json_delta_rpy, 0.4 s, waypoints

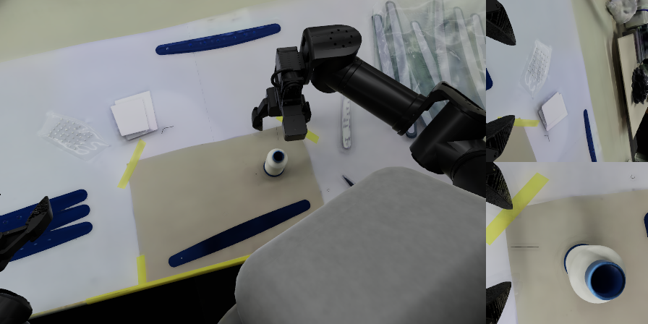R 422 -125 25, -14 3 -99, 19 98 0, 92. L 385 454 216, 77 -28 -58, -37 -93 -4, 92. Camera 155 63 860, 24 -8 -97, -30 -95 0

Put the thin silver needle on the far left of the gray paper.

{"right": {"position": {"x": 0.2, "y": -0.2, "z": -1.9}, "grip": 0.57}}
